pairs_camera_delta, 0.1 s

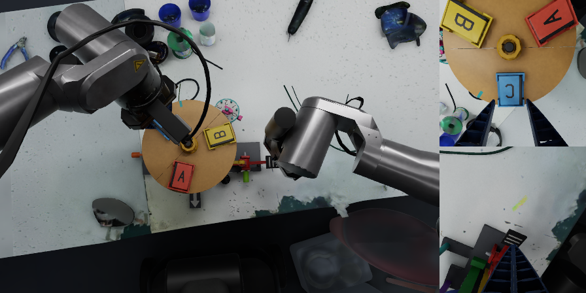R 140 35 767, -1 17 99, 53 84 -14, 0. L -133 -66 683, 11 26 96, -68 73 -11, 47. Camera 859, 0 -17 -99

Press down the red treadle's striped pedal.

R: position x=+0 y=+0 z=+0 | L: position x=+0 y=+0 z=+0 grip=-1
